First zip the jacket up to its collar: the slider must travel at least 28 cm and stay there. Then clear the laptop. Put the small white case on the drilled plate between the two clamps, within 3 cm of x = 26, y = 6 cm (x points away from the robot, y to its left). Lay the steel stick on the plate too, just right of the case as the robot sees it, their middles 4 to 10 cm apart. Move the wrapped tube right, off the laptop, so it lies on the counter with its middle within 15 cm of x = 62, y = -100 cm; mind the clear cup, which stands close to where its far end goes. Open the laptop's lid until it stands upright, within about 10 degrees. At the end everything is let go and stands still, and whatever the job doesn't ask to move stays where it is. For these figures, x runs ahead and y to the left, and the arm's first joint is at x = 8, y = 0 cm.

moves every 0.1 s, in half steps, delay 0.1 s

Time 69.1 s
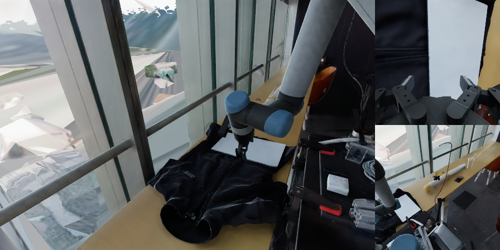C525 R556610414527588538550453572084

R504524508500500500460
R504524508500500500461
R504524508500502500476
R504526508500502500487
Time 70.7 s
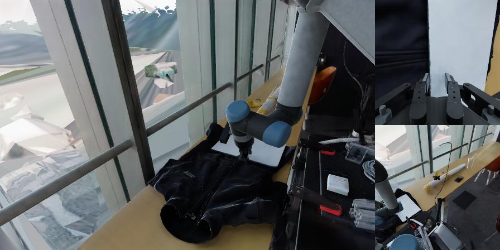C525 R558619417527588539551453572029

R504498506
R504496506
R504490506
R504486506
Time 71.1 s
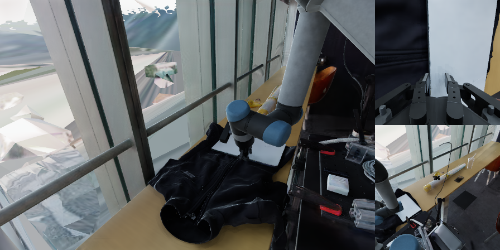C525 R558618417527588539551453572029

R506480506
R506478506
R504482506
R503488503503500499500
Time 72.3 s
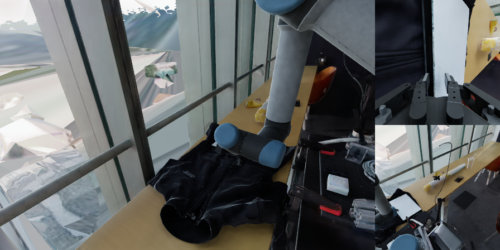C525 R558615417544565562537424553029

R508504509
R508502509
R508498507501502498500
R507494504503502497500
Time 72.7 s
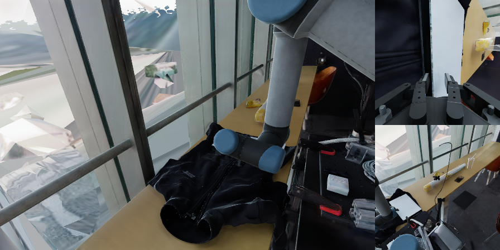C525 R558615418545561565536421550029

R505486504504502495500
R503478505506500496500
R503472505506500496500
R503468505508500496500
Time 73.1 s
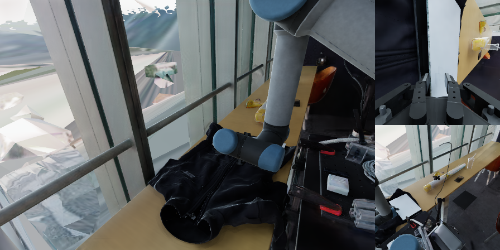C525 R559613418547559566534419548029

R503468505508500494500
R504468506508500494500
R504468508508500494500
R504466508508500496500
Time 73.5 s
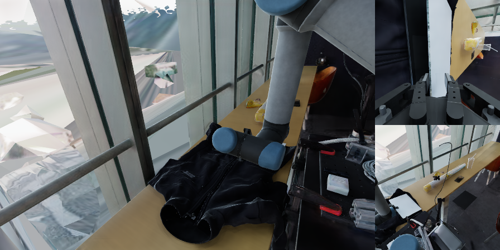C525 R560607419549554569531416544029

R506466508508500496500
R506468508506500496500
R508468509506500496500
R507468511506500494500
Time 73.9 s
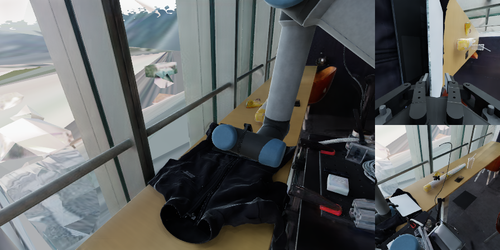C525 R560602420550550571529413541029

R509468511506500496500
R510470514
R508480509
R504490506
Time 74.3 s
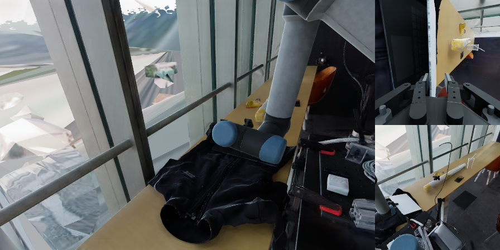C525 R561597422551547572526412539029

R501498503
R501498503
R501498503
hold
R506506502497500503500
R508514503494498506500
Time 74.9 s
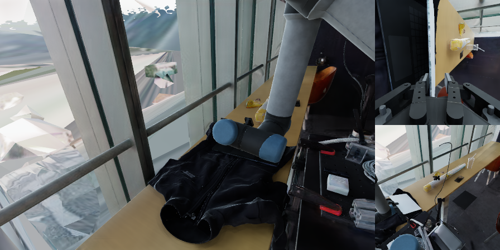C525 R562596422551547572527412539029

R511518510494498504500
R512516515
R513514513
R509514510
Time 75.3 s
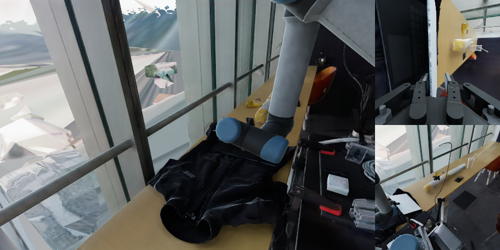C525 R564598424549550571528413541029

R505512504498500499470
R503510503498500499470
R500506500500500500472
R500506500500500500487
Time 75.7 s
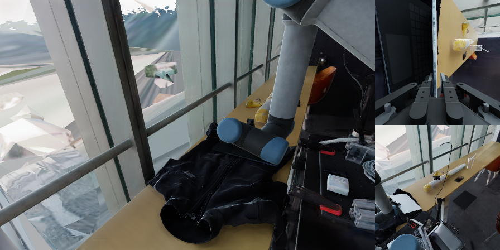C525 R564599425549550571528413541009

R500506500
R500504500500500500495
R500504500500500500495
hold
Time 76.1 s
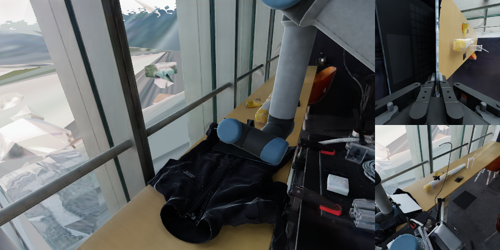C525 R564599425549550571528413541004

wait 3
R502498501497500503495
R501494503494500504495
R504484506491500508495
R506478508489500507495
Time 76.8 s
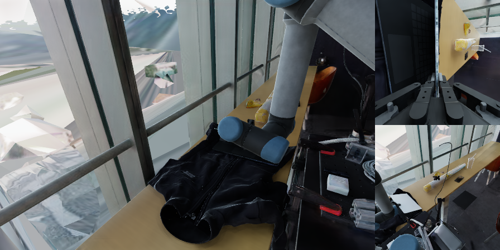C525 R565599426548552570530415543004

R508472509486500510495
R507472511484500509495
R509472511485500512495
R509472511485500512495
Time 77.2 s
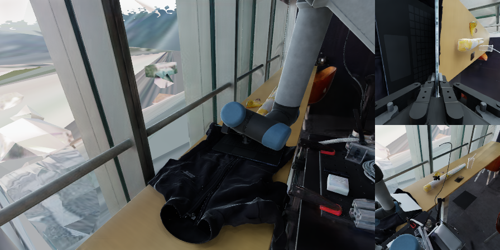C525 R566596427545561565534421550004

R509472511485500512496
R508472513484500509495
R510474514484500509495
R510476514485500512495
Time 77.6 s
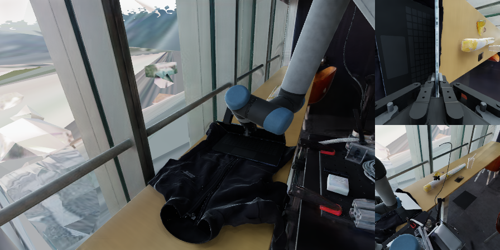C525 R567592430541570559539428558004

R510476514485500512496
R510476514485500512495
R512476515484500509495
R512478515485500512495
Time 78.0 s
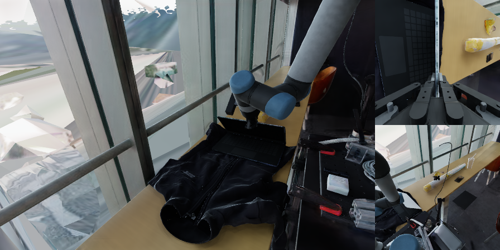C525 R569588433536578551544437564005

R511478517485500512495
R513480517485500512495
R513480519484500509495
R514480520484500509495
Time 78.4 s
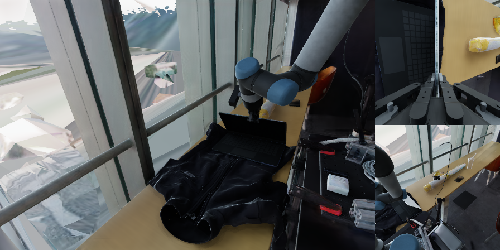C525 R571585436531585544548447569005

R514482520483500511495
R514482520485500512495
R514484520485500512495
R514484522485500512495
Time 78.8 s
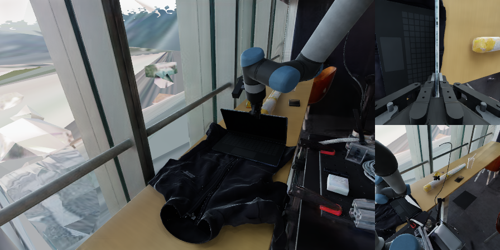C525 R574582440525590535552457574005

R516486522483500511495
R514486522483500511495
R514486522486498510495
R516488520485498512495
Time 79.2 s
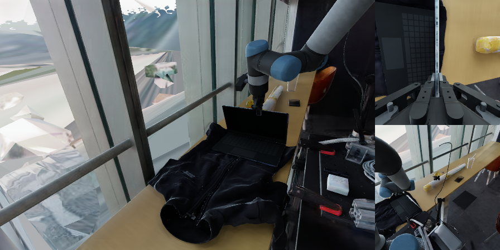C525 R577580444519595526555468577005

R516490522485498512495
R516490522483500511495
R514490522484500509495
R516492520483500511495
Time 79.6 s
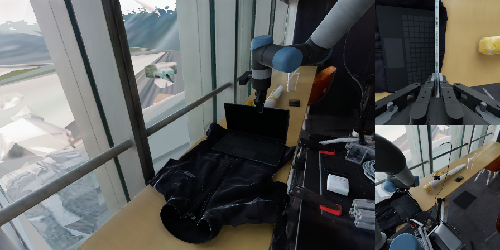C525 R580579448512598517556479580005

R516494520485500512495
R516494520485500512495
R516496522484500509495
R516498522483500511495
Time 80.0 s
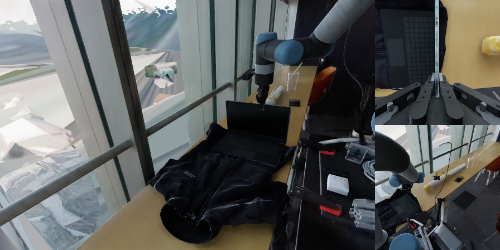C525 R583578452505600508557491581005

R513498517487500508495
R509500511491498508495
R503500503495498503535
R502500501497498501536
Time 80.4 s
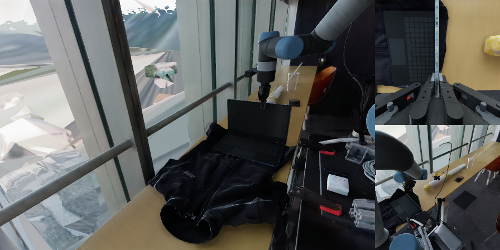C525 R585577455500600500558499582004

R499500497500500500535
R500500500500500500523
R498500499500500500511
hold
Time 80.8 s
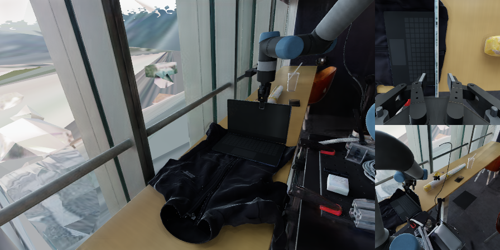C525 R585577455500600500557500582039

hold
hold
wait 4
R501492498500500500540
R501484498500500500540
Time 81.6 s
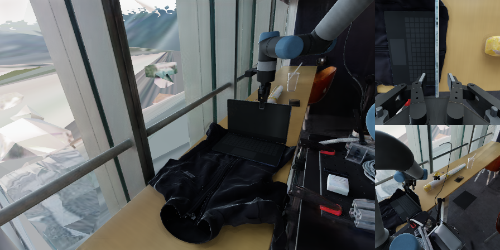C525 R585577455500600500557500582040

R500474500500500500540
R499468502500500500532
R499464502500500500520
R499462502502500501508
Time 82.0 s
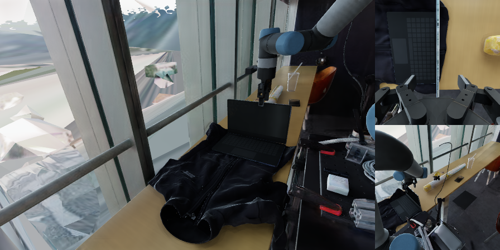C525 R585573455500600499557501582081

R501462504
R501460504
R501462504
R501460504
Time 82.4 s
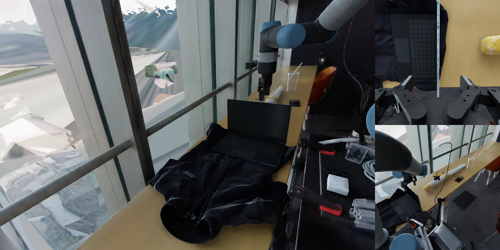C525 R585568455500600500557500582085

R501472504
R501484504
R501494504
R501494504
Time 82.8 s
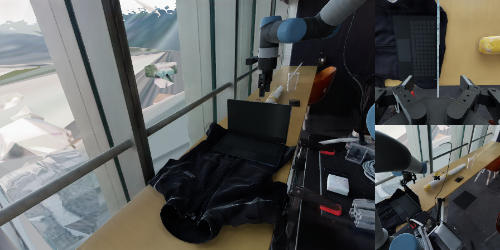C525 R585564455500600500557500582085

R501494504
R499496502
R499496502
hold
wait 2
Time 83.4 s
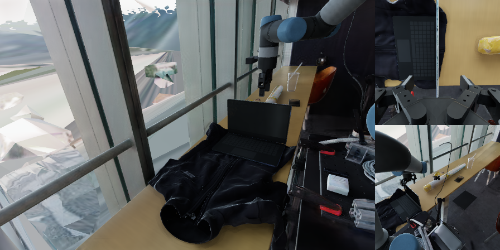C525 R585564455500600500557500582085

hold
hold
hold
hold
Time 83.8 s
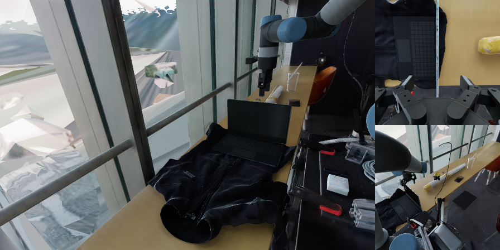C525 R585563455500600500557500582085

hold
hold
hold
hold
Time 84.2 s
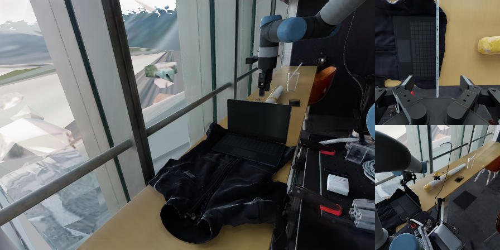C525 R585563455500600500557500582085

hold
hold
hold
hold
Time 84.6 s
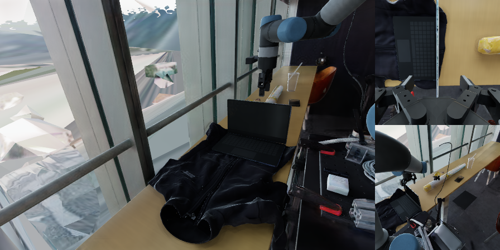C525 R585563455500600500557500582085

done
